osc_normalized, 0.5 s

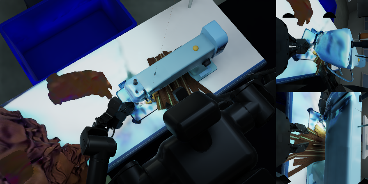R 246 -125 43, 59 1 -81, 3 -100 1, 45. L 340 41 41, 22 -70 -68, -95 -32 2, 0. Camera -49 268 1531, 27 -18 -95, -56 -83 0

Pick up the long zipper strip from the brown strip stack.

[-0.003, 0.007, -0.115, 0.004, -0.091, -0.086, 0.16, -0.545, 0.219, 0.265, 0.126, 0.024, -0.442, 1.00]
